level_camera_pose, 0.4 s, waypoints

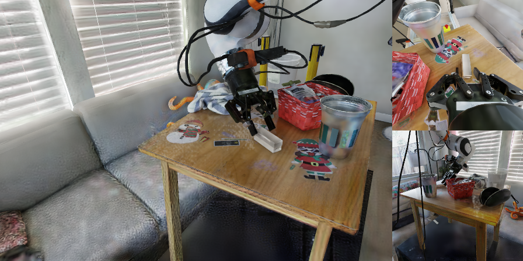R 151 300 548, 29 70 -65, -92 1 -40, 50. Camera 334, -3 47 88, 100 6 0
R538575387529570435408501460050

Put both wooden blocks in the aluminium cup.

R537578388528571435408500461050
